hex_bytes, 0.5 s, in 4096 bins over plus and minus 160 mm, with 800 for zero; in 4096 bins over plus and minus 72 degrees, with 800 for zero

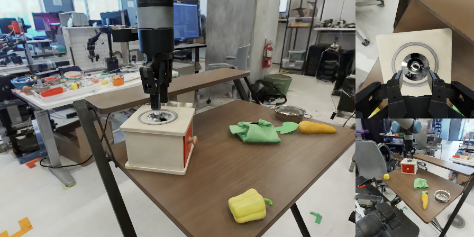R -49 162 504, -2 100 1, 30 0 95, 42. Camera 322, -1 39 92, 100 4 0

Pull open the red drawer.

2F386C99481BA887997C0
